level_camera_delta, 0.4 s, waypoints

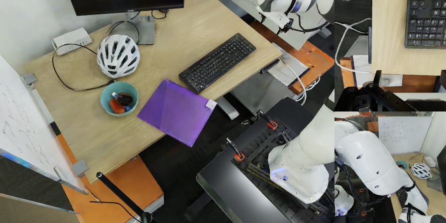R 482 800 849, 6 99 13, -66 -6 75, 88. Camera 987, 1 89 46, 100 -1 0

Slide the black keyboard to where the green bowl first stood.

R500500500
